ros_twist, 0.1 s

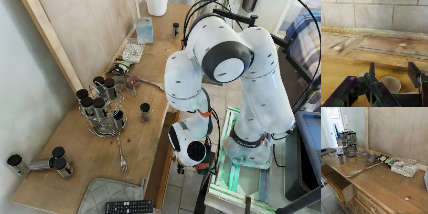R 241 119 105, 19 -29 -94, -14 94 -31, 54. Camera 169 579 1074, 24 -60 -77, -93 -37 0

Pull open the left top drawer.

twist: {linear: {x: -0.008, y: 0.019, z: 0.044}, angular: {x: -0.03, y: -0.03, z: 0.02}}
gripper: {position: 0.054}
